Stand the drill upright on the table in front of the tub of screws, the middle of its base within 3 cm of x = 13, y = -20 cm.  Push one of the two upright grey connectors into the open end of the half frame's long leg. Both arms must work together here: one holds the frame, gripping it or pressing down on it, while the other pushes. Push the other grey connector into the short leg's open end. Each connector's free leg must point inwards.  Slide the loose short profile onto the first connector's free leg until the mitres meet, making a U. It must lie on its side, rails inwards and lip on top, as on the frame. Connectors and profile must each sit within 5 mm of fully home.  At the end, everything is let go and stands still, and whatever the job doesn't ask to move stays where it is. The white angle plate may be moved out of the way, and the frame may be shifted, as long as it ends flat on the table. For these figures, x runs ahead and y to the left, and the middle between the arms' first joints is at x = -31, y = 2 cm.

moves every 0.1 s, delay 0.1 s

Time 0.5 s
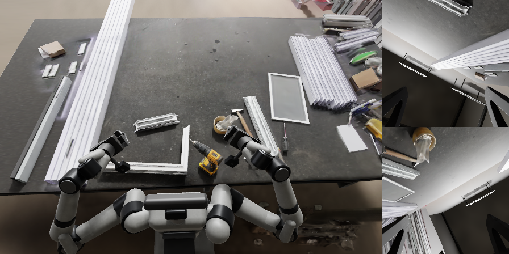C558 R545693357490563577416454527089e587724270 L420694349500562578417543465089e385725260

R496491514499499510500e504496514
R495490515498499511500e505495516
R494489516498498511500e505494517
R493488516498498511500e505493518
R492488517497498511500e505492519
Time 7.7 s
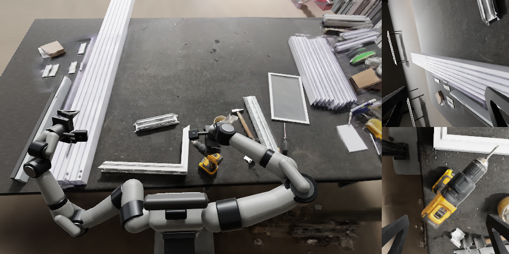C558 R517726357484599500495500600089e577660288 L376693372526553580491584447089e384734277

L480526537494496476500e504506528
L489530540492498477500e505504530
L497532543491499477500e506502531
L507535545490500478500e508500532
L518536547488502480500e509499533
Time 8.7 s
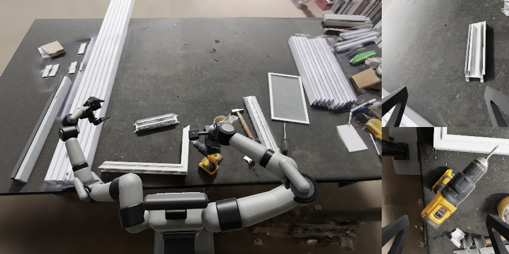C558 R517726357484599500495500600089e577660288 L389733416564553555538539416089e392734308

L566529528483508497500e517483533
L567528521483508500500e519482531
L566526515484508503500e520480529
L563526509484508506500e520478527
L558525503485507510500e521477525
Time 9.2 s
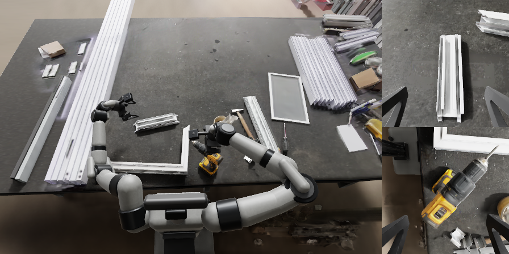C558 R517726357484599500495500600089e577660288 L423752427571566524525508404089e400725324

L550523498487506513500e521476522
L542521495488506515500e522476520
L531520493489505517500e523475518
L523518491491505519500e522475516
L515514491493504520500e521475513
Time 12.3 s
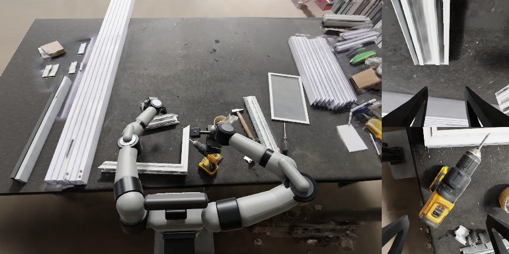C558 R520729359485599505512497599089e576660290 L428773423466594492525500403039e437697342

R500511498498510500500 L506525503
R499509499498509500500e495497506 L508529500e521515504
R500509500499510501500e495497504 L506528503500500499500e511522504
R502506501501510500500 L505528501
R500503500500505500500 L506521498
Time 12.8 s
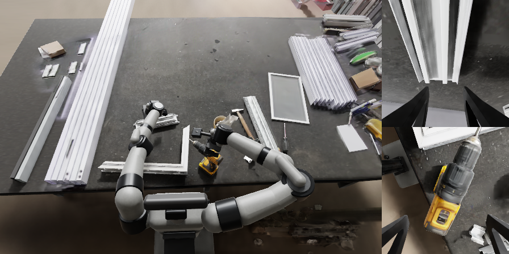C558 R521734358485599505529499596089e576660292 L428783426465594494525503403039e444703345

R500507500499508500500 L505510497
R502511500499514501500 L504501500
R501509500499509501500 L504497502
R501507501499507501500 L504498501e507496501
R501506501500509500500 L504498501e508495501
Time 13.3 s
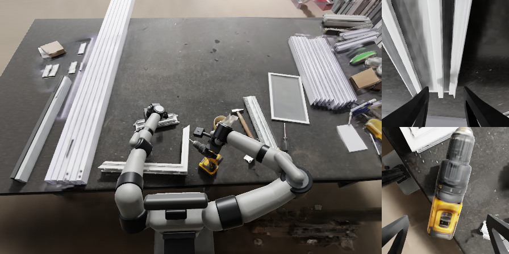C558 R522738358486599508545499589089e576661295 L429787425466594492526501403039e443709345

R500508500499510500500 L503498502
R499505500499505501500
R500506500499505501500
R500507499500508501500
R500508500500509501500 L499501499
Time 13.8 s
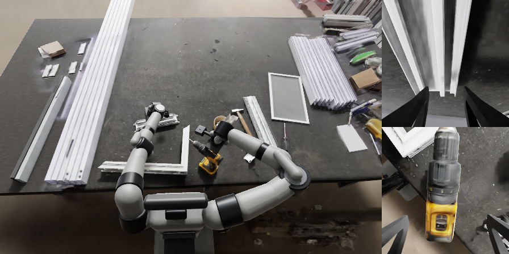C558 R524739360488599511557498582089e575662297 L430786426467594493525501403039e444707345

R500509499499507501500
R498505500499504501500 L498501499e505498501
R497502499 Le505498501
R497501500
R498501500 L502498502
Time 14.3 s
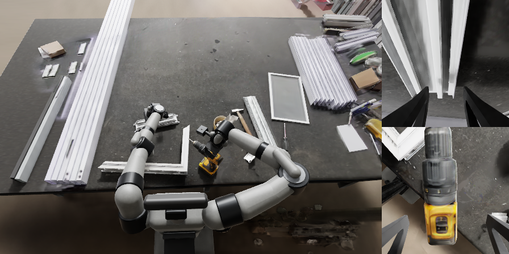C558 R524742360489599512564498577089e575663298 L429787425467594491526500403039e445707345

R498501500
R498501499
R498501499
R498501499
hold
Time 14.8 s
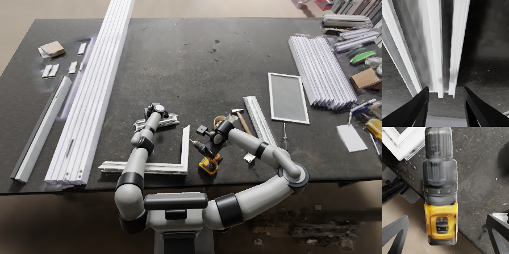C558 R524742359489599511564499577089e575663298 L430787425467594492525500403039e445707345

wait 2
R497514498 L501507499
R495529495 L501513499500501500500
R496528492 L501514497
R498526496 L499516495
R498529500 L499515498
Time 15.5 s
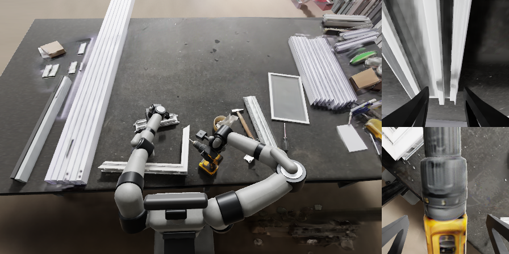C558 R523751358488599511565499576089e575666301 L431790426467594493523501403039e444710345

R500523497499500500460 L499511499499500500460
R501509497499500500460 L498509495498499500460
R502498503502500499460 L500504497499500500474e502499500
R500498502501500500460 L499504497499500500474
R501498503501500500460 L497504497499499500474
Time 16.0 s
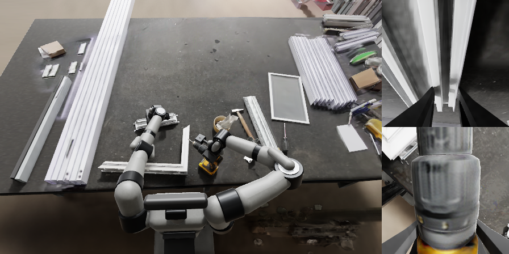C558 R523759357488599510564500577049e576669304 L431792426466594494524502403026e443714345

R501498502501500500460 L498503497
R500498501501500500460 L499504497
R499498501 L501503498
R500498502 L500503498
R501499502 L500504497
L500503498
L500501498499508500490
L498501497500516500490
L495498497499519499490e530462499
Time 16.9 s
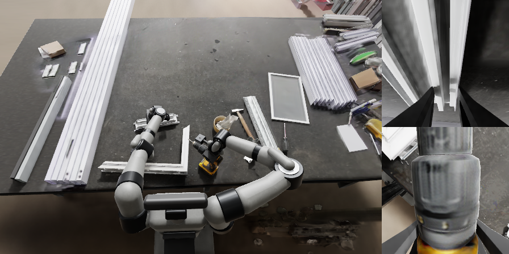C558 R523759357488599510564500577049e576669304 L431792426465594496516502401027e445710345

Re496494499 L495497498500519500490
R502489504500498500490e495490495 L497498498500520500490
R501476508500494500490 L497497499500520500490
R502479511501487500490 L496496499498519501490
R503484518504482500490 L494495500495519503490
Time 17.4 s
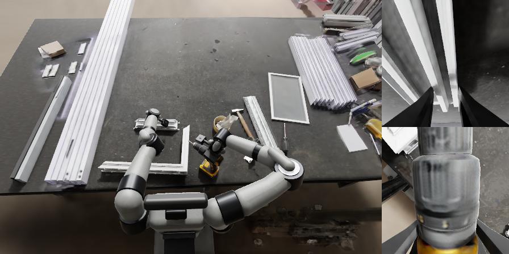C558 R524756357487599506557502582049e575666302 L429792424467594506478499402029e456698344

R505490518503481500490 L495494500493519504490
R503493514501481501490 L498493500493518504490
R503493514501481501490 L503491500492517505490
R505493515501481500490 L507490500491517505490
R509493517501481500490 L507489501492517506490
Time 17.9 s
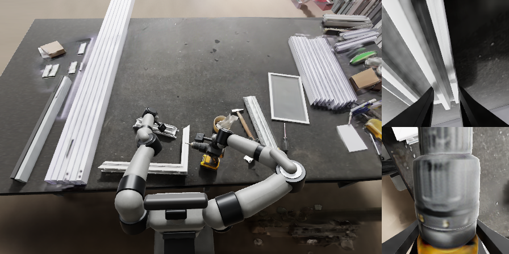C558 R525755363485599503528502596049e575665300 L428791422463593503452484414028e454698344

R508492517502480500490 L506489502493517507490
R507492515501481500490 L503489502493517507490
R506493514501481500490 L500490502493517508489
R507493515501481499490 L495491500493516509500
R506495515500480499490 L496492500494516509500e482503499
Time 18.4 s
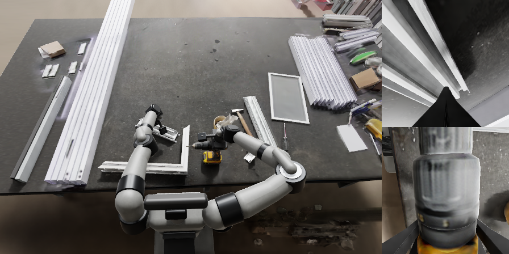C558 R529755370484599498493501600049e575665300 L432788422454589503431466436000e450699344

R500500500500500500490 L500500500500500500500
R500500500500500500490 L500500500500500500500
R498497500499495500490 L496496502500503503500
R499494503500496500490 L499495503500503502500
R502493506 L500495503
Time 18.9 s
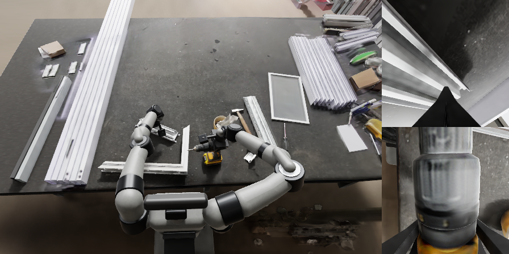C558 R530757370484599494482503598049e575666301 L432789421449586503428460444000e446701344

R502493505 L501494503e505497500
R502493505 L499495503e505496500
R501493505 L499494503
R501493505 L503496502
R500494504 L502499501
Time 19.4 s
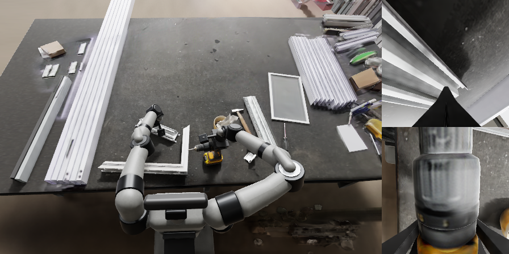C558 R530756370484599495482502598049e575666301 L431789421449586503428459444000e446701344

R500495503 L500498501
R500498501
hold
hold
hold
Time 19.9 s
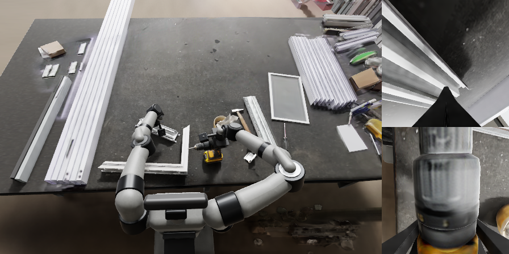C558 R530755371484599496482501598049e575666301 L431788421449586503428459444000e447700344

hold
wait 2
L500498503501500500500e497500500
L501495509504498498500e493500500
L504491517509496496500e487499499
L503487521512493495500e481498499
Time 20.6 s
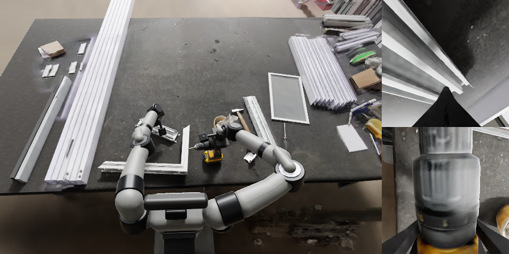C558 R530755371484599496482501598049e575666301 L433787424451587507428464441000e445700344

L503484521513491494500e477497498
L503483518513490493500e474495497
L502486511512489492500e471494495
L500489502510488491500e469493493
L497493493508487492500e469492492
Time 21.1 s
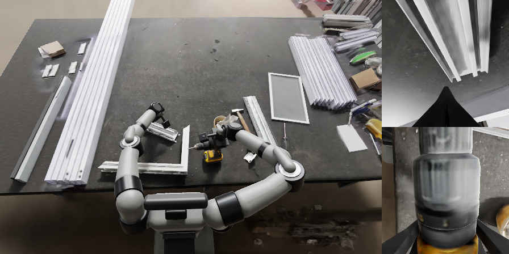C558 R530755371484599496482501598049e575666301 L437781431460590519435487425000e435699342

L495497486506486492500e470492491
L494501479503486493500e473493490
L492504475500487494500e476493490
L492504475499489495500e480494491
L493504479499491497500e484495493
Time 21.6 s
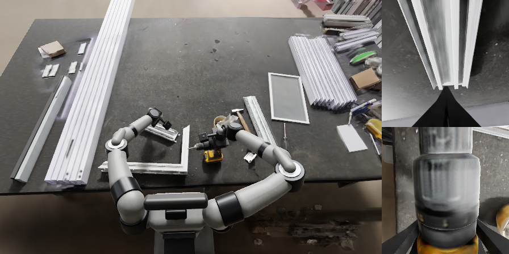C558 R530755371484599496482501598049e575666301 L436781422467593517453499412000e422695337

L495502487499494498500e491497495
L498501494e496499498
L499500498
L500500498
L500500498
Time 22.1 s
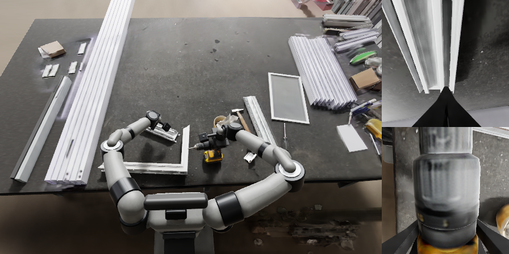C558 R530755371484599496482501598049e575666301 L435781418469594514458500409000e419694336

L500500498
L499500498
hold
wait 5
R501498504500495500490 L499506500500500500520
R503496508500490500490 L499512500500500500520
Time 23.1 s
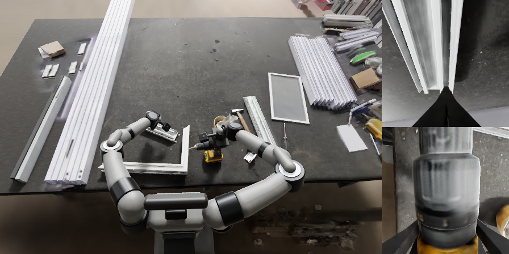C558 R530755372485599496481501598049e575666301 L435781418469594514459500409002e418694336

R503495511501488500490 L499515500500500500536
R501497509500488501490 L497518500500499500523
R502500508499484501490 L500510501501500500512
R503503509499481500490 L501504502
R504504511499481500490 L501500503
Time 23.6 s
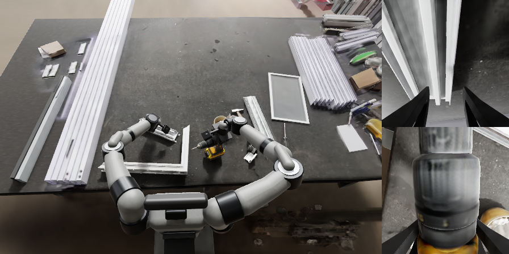C558 R533752377486599493459500591049e574667304 L434787417469594513460500408038e419697336

R504503511499481501490 L501500502
R504503511499480501490 L501500502
R503504510499480501490 L501500502
R504504510499481500490 L501499502
R503504509499480501490
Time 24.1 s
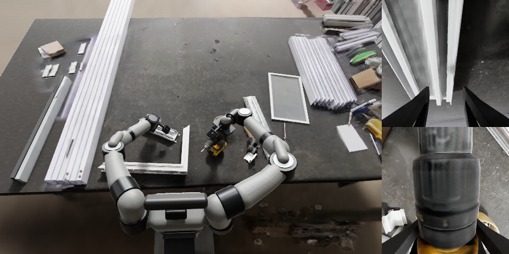C558 R537752384490599489430501571049e573672312 L434787417469594514460500409038e419698336

R502503510499480501490
R502503510499480501490
R501504508499480501490
R500505507498480501490
R498509504498488501490
